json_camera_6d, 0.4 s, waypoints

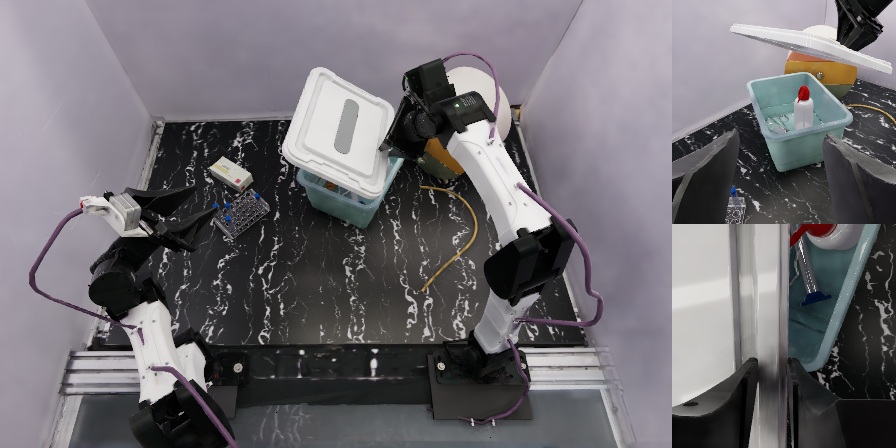R 114 -164 868, -26 -11 96, 87 39 28, 21. L -243 -40 718, 68 -73 10, 71 62 -33, 58. Camera 949, -1 -50 -86
{"right": {"position": [0.114, -0.164, 0.868], "rotation": [0.409, -0.913, 0.009, 0.875, 0.395, 0.281], "gripper": 0.021}, "left": {"position": [-0.243, -0.040, 0.718], "rotation": [-0.182, -0.295, -0.938, 0.712, 0.618, -0.333], "gripper": 0.058}}

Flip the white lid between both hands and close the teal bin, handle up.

{"right": {"position": [0.128, -0.171, 0.904], "rotation": [0.384, -0.912, -0.142, 0.914, 0.397, -0.077], "gripper": 0.000}, "left": {"position": [-0.240, -0.032, 0.723], "rotation": [-0.190, -0.339, -0.921, 0.690, 0.621, -0.371], "gripper": 0.058}}
